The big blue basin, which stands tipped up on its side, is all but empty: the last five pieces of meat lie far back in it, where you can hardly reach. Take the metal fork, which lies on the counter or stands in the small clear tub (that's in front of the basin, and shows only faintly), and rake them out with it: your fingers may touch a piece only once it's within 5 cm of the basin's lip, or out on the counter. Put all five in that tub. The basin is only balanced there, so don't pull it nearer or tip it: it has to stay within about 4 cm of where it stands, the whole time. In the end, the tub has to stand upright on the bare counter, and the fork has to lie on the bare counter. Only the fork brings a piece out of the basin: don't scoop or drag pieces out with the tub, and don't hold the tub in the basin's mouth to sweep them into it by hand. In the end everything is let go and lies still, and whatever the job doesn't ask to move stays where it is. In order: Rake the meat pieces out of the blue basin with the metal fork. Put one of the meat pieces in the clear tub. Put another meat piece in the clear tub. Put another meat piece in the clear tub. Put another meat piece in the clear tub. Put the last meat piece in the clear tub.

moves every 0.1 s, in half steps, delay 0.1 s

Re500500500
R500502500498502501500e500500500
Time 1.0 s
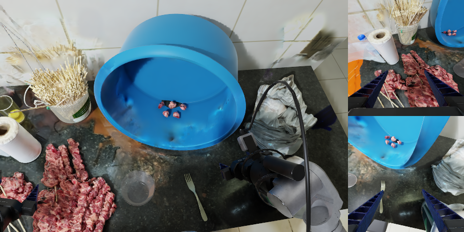C562 R578691313480583553592497540104e625649228 L415691288507557582599503490103e417665170

R497504499499506503500e500500500
R497504497498508505500e500500500
R496506495496510506500e500500500
R497508497496512506500e499500503
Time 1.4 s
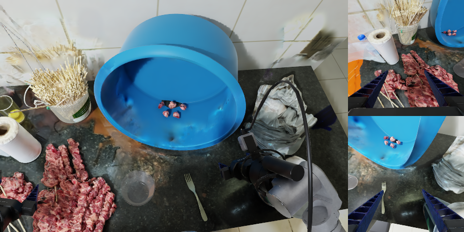C562 R577692312481583552594501534104e625650228 L415691288507557582599503490103e417665170

R495510498496514506500e499500503
R492510497495516509500e500500504
R491510495493518510500e500500504
R491510495494520511500e500500504
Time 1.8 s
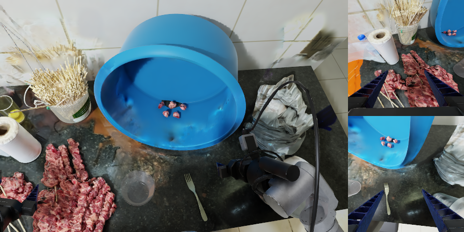C562 R576694312482584552597508521104e625650229 L415691288507557582599503490103e417665170

R491512495494522511500e499500503
R490516493492524512500e500500504
R490516492492526512500e500500504
R490516493492528512500e500500504
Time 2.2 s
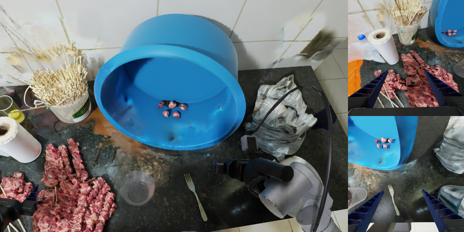C562 R574697311483585550598517505104e625650229 L415691288507557582599503490103e417665170

R488516492491528515500e499500507
R488516492491530515500e501500506
R490518492491532515500e499500507
R487518491491532515500e499500507
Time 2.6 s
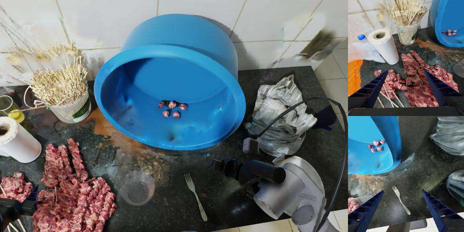C562 R572700309485586549594527480104e624650230 L415691288507557582599503490103e417665170

R486518489491534515500e499500507
R486518489490536516500e499500507
R485518487490536516500e499500507
R486520489491536515500e499500507
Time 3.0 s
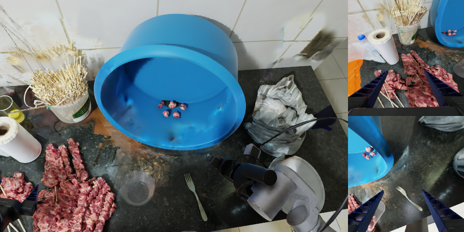C562 R569705306488588546579536450104e624650231 L415691288507557582599503490103e417665170

R485520487490536516500e500500504
R485520487490538516500e500500504
R488520488491540515500e500500504
R486520484490538516500e499500503
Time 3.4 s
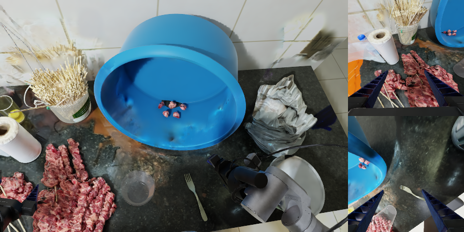C562 R567709304491590542555540427104e624650233 L415691288507557582599503490103e417665170

R486518484490538516500e499500503
R487518486491540515500e500498504
R486520484491540515500e502498504
R486518484491538515500e499500503
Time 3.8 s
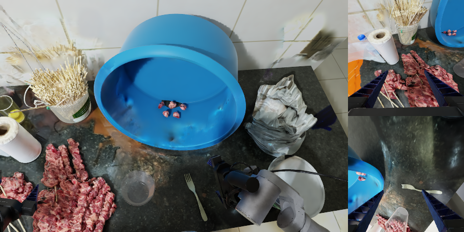C562 R564713301492592539529539413104e624651233 L415691288507557582599503490103e417665170

R486518484491538515500e499500503
R486518484491540515500e500500504
R488518484491538515500e500498504
R488516484491538515500e500498504
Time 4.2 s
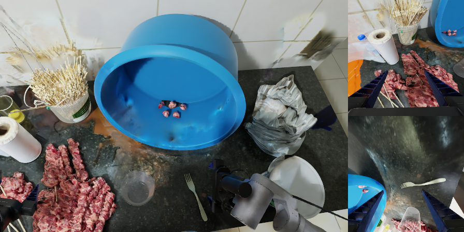C562 R562716298493593535496535406104e623651234 L415691288507557582599503490103e417665170

R490516483491538513500e500500504
R489516485492536512500e498500505
R491514484492536512500e500500504
R490514483492534512500e499500503
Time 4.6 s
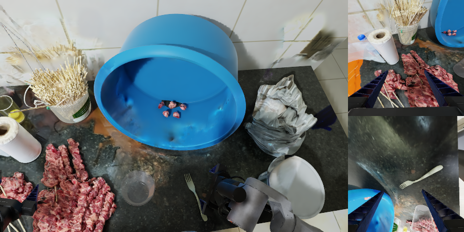C562 R560720294493595531465527410104e623651235 L415691288507557582599503490103e417665170

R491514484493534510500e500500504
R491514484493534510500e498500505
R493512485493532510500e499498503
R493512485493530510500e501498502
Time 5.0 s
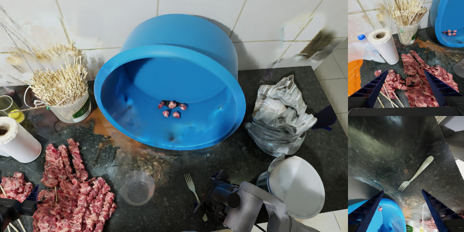C562 R558723291493596528441518422104e623651235 L415691288507557582599503490103e417665170

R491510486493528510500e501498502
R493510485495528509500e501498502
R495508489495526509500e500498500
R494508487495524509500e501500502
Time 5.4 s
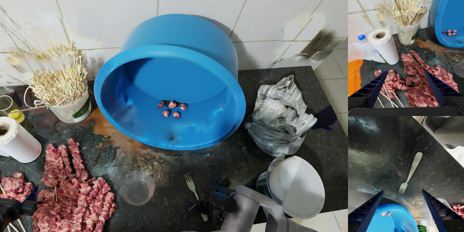C562 R557725289492596525424510436104e623651236 L415691288507557582599503490103e417665170

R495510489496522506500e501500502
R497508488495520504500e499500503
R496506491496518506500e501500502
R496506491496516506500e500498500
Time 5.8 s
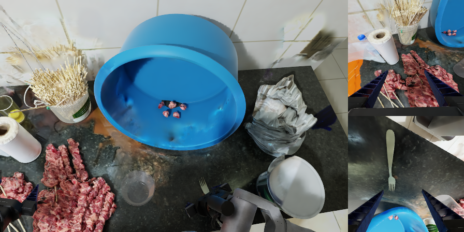C562 R556727286491597524413504451104e623651236 L415691288507557582599503490103e417665170

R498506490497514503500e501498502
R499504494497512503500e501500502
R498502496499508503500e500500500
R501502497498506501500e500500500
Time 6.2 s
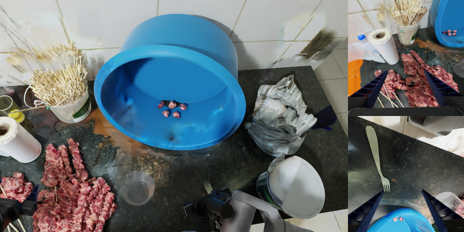C562 R556728285490597523409501459104e623651236 L415691288507557582599503490103e417665170

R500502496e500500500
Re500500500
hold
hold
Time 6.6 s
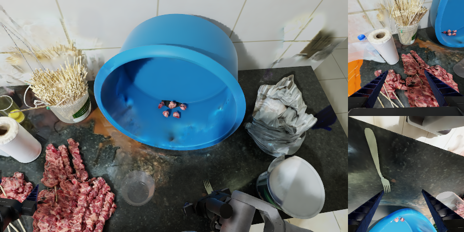C562 R556728285491597522408500460104e624649235 L415691288507557582599503490103e417665170

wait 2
R510502498500502500500e507494490
R533506491501504502500e520474471
R564508486e534448454
R579506481e537430450
R579502479e531424457
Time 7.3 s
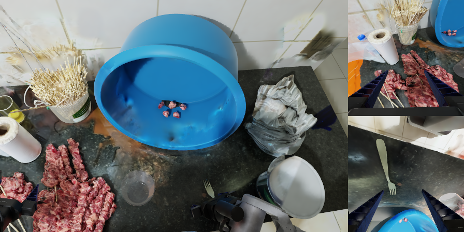C562 R564729283490597523408499462104e627644230 L415691288507557582599503490103e417665170

R564500481499498498500e522432470
R542498485e512456483
R517498494e504482494
hold
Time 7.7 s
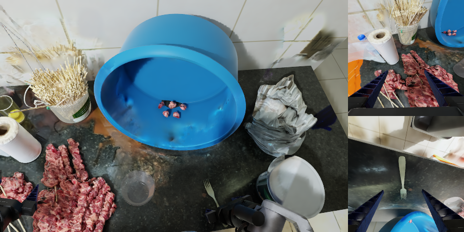C562 R575729280490597522408500461104e631632224 L415691288507557582599503490103e417665170

hold
hold
hold
R503508492500498500460
R506518484500498500460
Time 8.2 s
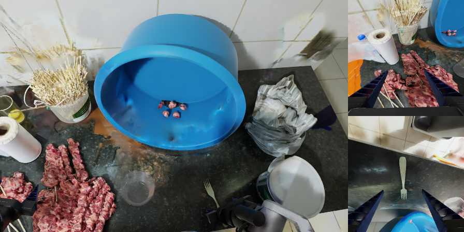C562 R575729280490597523408500461097e631632224 L415691288507557582599503490103e417665170

R508520483499500498460
R507518481500500500464
R509520481500500500477
R509520481497502499490
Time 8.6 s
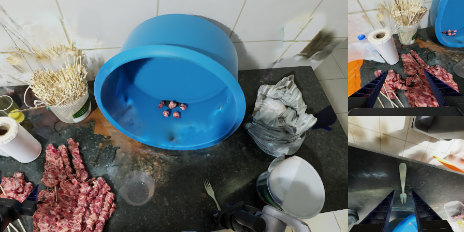C562 R576733277490597523408500460042e631633221 L415691288507557582599503490103e417665170

R506520484
R508520483
R507518481
R504514489
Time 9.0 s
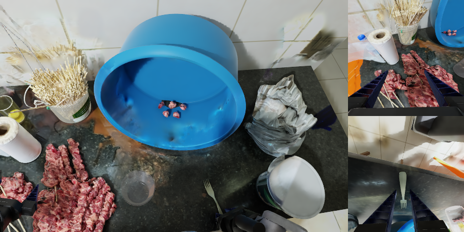C562 R577736273491597522408500460037e631634219 L415691288507557582599503490103e417665170

R501510497
R501506502500500500463
R501502502501500502463
R500500500501500502478
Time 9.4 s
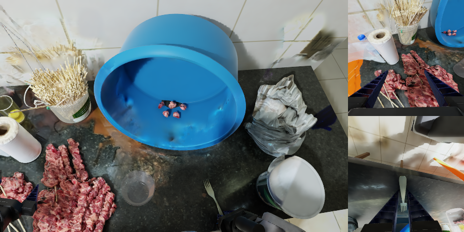C562 R577738273490597522408500461017e631635218 L415691288507557582599503490103e417665170

R502502499499500498488
R502502499499500498488
R500500500500500500488
hold
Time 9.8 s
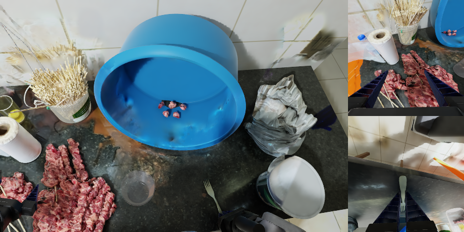C562 R578738273490597522408500461012e631635218 L415691288507557582599503490103e417665170

hold
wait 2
R498492505
R495482513
R490474520
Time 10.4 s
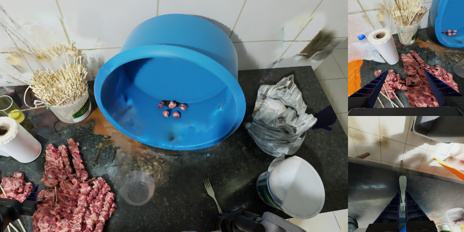C562 R578737273491597521408500461012e631635218 L415691288507557582599503490103e417665170

R492482517
R491482515
R490478518
R489474523
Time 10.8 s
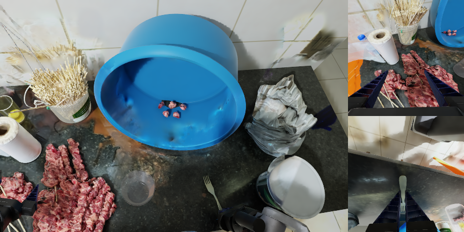C562 R576733276491597521408500461012e631633221 L415691288507557582599503490103e417665170

R492482517
R495490509
R497496503
R497498503
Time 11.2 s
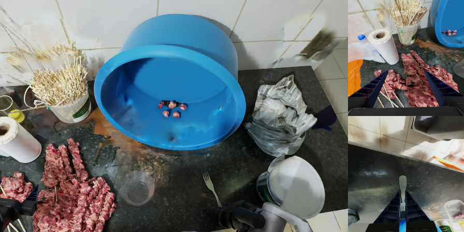C562 R575731278491597522408500461012e631632223 L415691288507557582599503490103e417665170

hold
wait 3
R498500501500498500490e500500500
R494500505502492499490e499504503
R490500511505486496490e497510508
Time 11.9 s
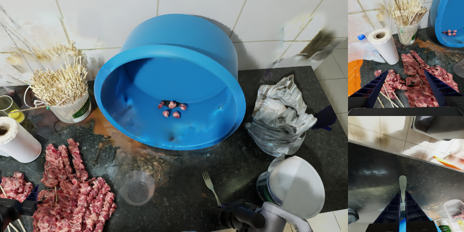C562 R575731278490597522409500459012e631633224 L415691288507557582599503490103e417665170

R487500519506480495490e496514515
R480500524506474493490e494518520
R477500531507470490490e491524528
R469498534510464489490e489526534
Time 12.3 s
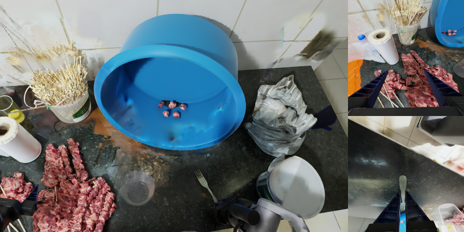C562 R572731282491597524417506445012e630636227 L415691288507557582599503490103e417665170

R466496540512458488490e487526539
R462494542513452485490e483526545
R460490547513450481490e480526551
R455488550514446478490e477524559
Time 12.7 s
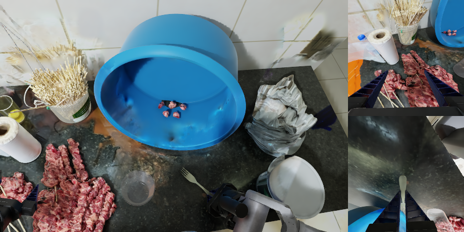C562 R564730290493595530441520422012e627641236 L415691288507557582599503490103e417665170

R452482553516442477490e472518564
R452480553519440474490e471514566
R452474558520438471490e466508569
R452470558520436467490e461502573
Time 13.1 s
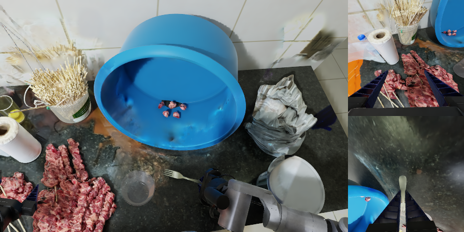C562 R553725302495591540492540409012e620645251 L415691288507557582599503490103e417665170

R455466560521436464490e459494574
R457462559522438461490e456486571
R460454560523440459490e455480569
R461450560523440459490e453474566
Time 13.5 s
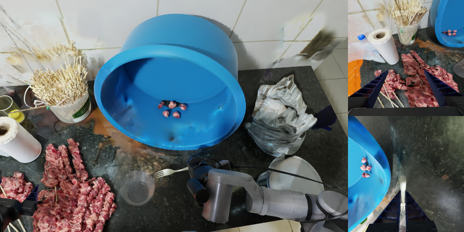C562 R545718313499586551539548421012e613643264 L415691288507557582599503490103e417665170

R467446562524444456490e453466561
R472442559526450455490e451464556
R473438556526454455490e453460550
R479438554523458454490e456458542
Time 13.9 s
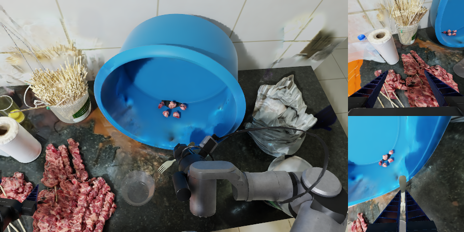C562 R539707325502576565580539453012e603637276 L415691288507557582599503490103e417665170

R481438550522462457490e459458536
R483440545522468461490e463460530
R487444539519474465490e467464524
R489450534514478469490e472468520
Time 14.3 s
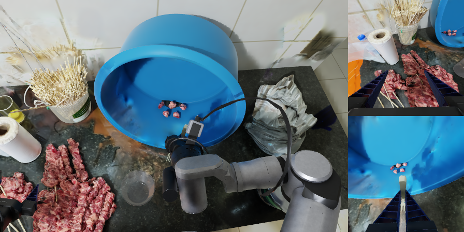C562 R535694334504563577597516482012e595629283 L415691288507557582599503490103e417665170

R493458528513484476490e478472515
R496470520510490482490e483480510
R496484511506494489490e489490505
R498494505e495496503
